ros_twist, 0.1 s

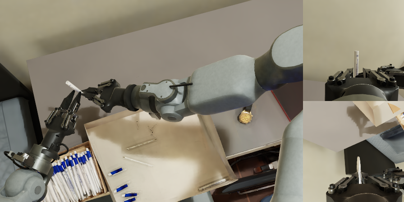R 510 67 200, 48 72 -50, -80 59 9, 8. L 507 86 217, 76 -65 -4, -55 -67 49, 26. Camera 152 -24 1248, 25 -8 -96, -32 -95 0

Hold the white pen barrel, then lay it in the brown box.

right_twist: {linear: {x: 0.000, y: 0.000, z: 0.000}, angular: {x: 0.00, y: 0.00, z: 0.00}}
right_gripper: {position: 0.000}
left_twist: {linear: {x: 0.020, y: -0.008, z: 0.001}, angular: {x: 0.00, y: 0.00, z: 0.00}}
left_gripper: {position: 0.026}
